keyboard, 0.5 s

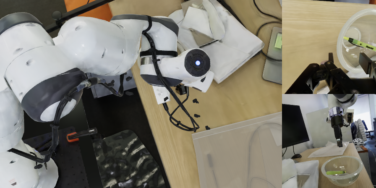R 107 1161 541, -10 94 33, -29 -34 89, 52. Camera 1297, 0 93 38, 100 0 0

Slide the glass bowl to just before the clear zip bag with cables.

> a6 f44 w12 x1
